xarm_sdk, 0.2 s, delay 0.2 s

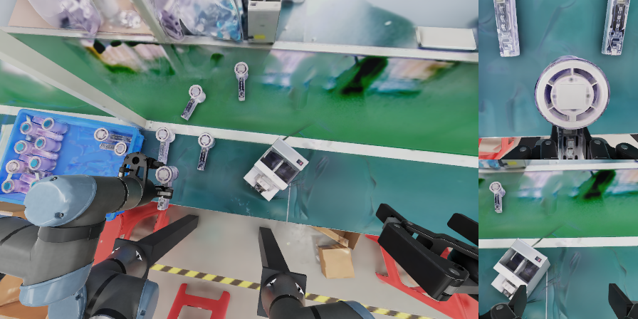R 379 -352 418, 47 1 -88, 1 -100 0, 88. L 318 156 119, 0 0 -100, 0 -100 0, 26. Camera 387 -126 654, 13 8 -99, 15 -99 -7
right.set_servo_cartesian([378.7, -352.2, 417.6, -179.8, -28.3, 0.6])
right.set_gripper_position(850)
left.set_servo_cartesian([318.5, 155.9, 119.4, 179.9, 0.1, -0.2])
left.set_gripper_position(257)

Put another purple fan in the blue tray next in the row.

left.set_servo_cartesian([323.4, 161.3, 120.5, 180.1, 0.3, 1.8])
left.set_gripper_position(3)
